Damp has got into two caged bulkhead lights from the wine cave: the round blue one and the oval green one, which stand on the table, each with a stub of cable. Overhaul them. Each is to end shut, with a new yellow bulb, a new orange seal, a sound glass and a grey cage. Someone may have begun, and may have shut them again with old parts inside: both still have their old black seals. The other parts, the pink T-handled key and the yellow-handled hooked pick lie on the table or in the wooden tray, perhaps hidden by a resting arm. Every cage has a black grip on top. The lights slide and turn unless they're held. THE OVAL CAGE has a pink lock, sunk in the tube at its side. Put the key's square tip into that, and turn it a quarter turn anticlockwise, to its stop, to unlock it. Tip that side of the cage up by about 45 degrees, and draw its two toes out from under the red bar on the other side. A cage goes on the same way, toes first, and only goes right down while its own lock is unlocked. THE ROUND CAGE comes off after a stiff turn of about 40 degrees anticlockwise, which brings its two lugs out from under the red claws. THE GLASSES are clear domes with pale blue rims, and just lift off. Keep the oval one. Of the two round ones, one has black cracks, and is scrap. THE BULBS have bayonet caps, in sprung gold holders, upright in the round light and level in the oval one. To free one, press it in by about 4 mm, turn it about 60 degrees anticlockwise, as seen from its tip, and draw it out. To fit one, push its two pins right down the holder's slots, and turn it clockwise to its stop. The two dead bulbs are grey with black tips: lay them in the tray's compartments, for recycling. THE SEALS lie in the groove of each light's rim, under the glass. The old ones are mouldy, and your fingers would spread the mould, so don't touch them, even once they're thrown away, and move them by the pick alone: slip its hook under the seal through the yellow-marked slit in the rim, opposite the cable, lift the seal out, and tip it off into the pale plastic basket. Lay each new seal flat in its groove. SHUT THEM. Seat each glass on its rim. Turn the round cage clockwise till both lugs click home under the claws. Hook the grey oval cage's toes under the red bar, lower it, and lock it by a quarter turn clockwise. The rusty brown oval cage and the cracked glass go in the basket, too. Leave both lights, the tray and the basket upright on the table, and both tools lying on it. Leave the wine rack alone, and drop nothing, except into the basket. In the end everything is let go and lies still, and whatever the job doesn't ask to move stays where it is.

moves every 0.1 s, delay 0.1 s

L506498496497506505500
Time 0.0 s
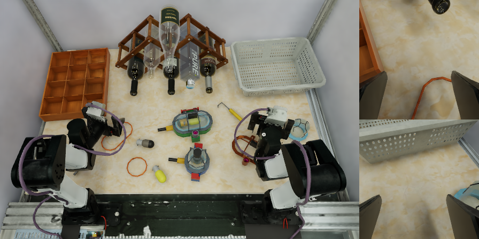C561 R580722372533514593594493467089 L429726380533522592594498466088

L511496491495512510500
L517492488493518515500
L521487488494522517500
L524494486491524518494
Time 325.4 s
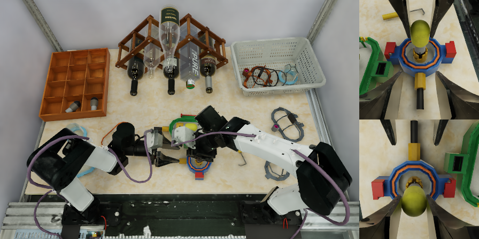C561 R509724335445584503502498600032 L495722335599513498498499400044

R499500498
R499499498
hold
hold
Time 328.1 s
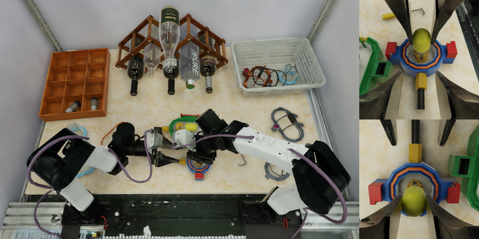C561 R509728334444583502502499600032 L495722335599513498498499400044

R505514497498500497490
R505515497498500497490
R505514497498500497490
R505514497498500497490
R506514497498500496490
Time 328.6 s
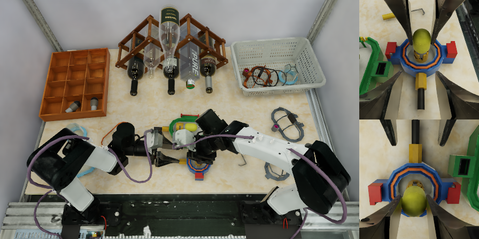C561 R509728334444583502502499600032 L495722335599513498498499400044

R506514497498500496490
R506514497498500496490
R506514497498500496490
R506514497498500496490
R506514497498500496490
R506514497498500496490 L504511499500500504500
R506514497498500496490 L508522498500501507500
R506514497498500496490 L510531497501500509500
R506514497498500496490 L510532500502500510500
R506514497498500496490 L507523502503498508500
R506514497498500496490 L505517506504498505500
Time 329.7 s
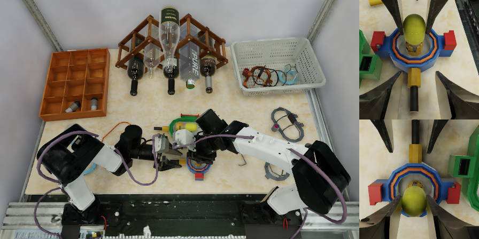C561 R509728334444583502502499600032 L497731332598521495496495400044

R506514497498500496490 L504514506504498502500
R506514497498500496490 L502515505503498501500
R506514497498500496490 L503510505504498500500
R506514497498500496490 L504503506506499498500
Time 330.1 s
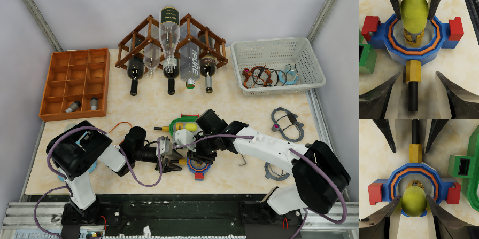C561 R509728334444583502502499600032 L497737332596526495497494400044

R506514497498500496490 L504500506506499498500
R506515497498500496490 L503502505505499498500
R506514497498500496490 L503504504504499499500
R506514497498500496490 L502506503503499499500
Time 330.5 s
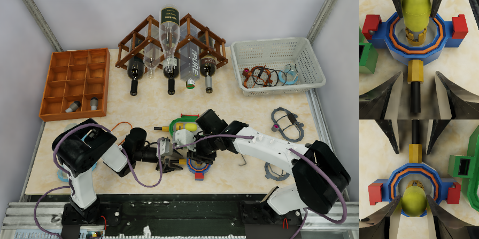C561 R509728334444583502502499600032 L497738333597524496497496400044

R506514497498500496490 L501506502
R506514497498500496490 L501506501
R506514497498500496490 L500506501
R506514497498500496490 L499506500
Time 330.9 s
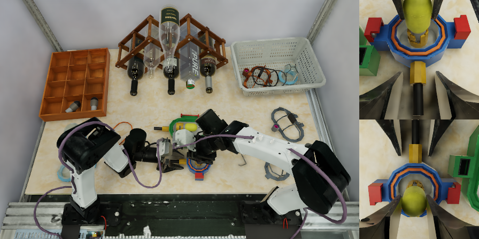C561 R509728334444583502502499600032 L498738334597522496497499400044

R506514497498500496490 L499506500500499502460
R506514497498500496490 L499506500500499503460
R506514497498500496490 L499506500499499503469
R506514497498500496490 L499506499499499503481
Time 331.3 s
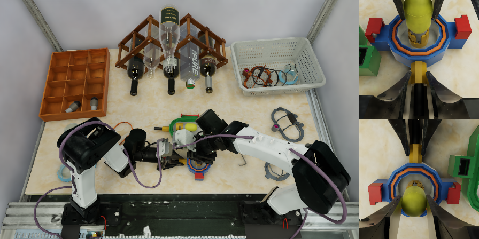C561 R509728334444583502502499600032 L498738334597522497497499400020

R506514497498500496490 L499506499499499502481
R506514497498500496490 L499506500499499503481
R506514497498500496490 L499506499
R506514497498500496490 L499506499
R506514497498500496490 L499506499
R506514497498500496490 L499506500
R506514497498500496490 L499506500
R506514497498500496490 L499506499
R506514497498500496490 L499506500
R506514497498500496490 L499506499
R506515497498508496490 L499506500
R506515498498516496490 L499506499
R506515499498523496490 L499506500
R508516500498527495490 L499506500
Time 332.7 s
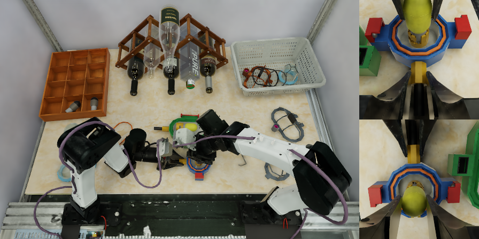C561 R508728334443582505509500600032 L498738334597522497497500400020

R508516500498529494490 L499506499
R508516500498531494490 L499506499
R509516500498531494490 L499506500
R509516500498532495490 L499506499
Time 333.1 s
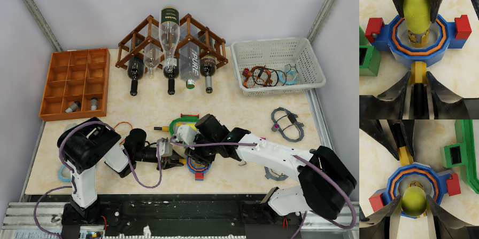C561 R508728335446582519532499595032 L498738334597522497497500400020

R509516500498532495490 L499506499
R509516500498532495490 L499506499
R509516500498532495490 L499506500
R509516500498532496490 L499506500
